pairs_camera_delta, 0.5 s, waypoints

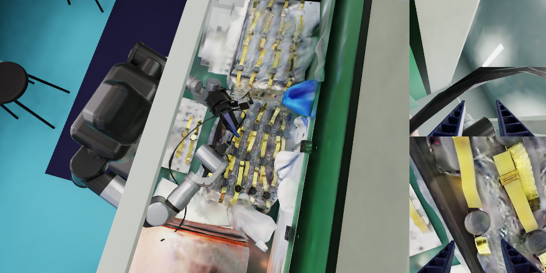R 44 137 1212, 9 11 99, 80 59 -14, 52. L 117 -16 946, 34 59 -73, -38 -62 -69, 37. Camera 1391, 0 -23 -97

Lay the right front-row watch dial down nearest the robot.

R: position x=+4 y=+6 z=+43 rotation rx=+0.0 ry=+0.4 rz=+1.8 grip=+1 | L: rotation rx=-0.1 ry=+0.0 rz=+0.1 grip=-1
